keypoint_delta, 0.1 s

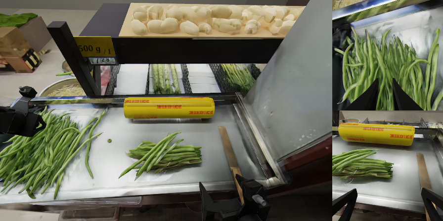R 150 395 77, -17 48 86, 98 0 20, 99. L -419 427 260, -8 89 45, 98 16 -13, 21. Camera 523, 2 79 62, 100 -3 0

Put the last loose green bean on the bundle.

R500500500495500499504500501 L491512498501501499492499499
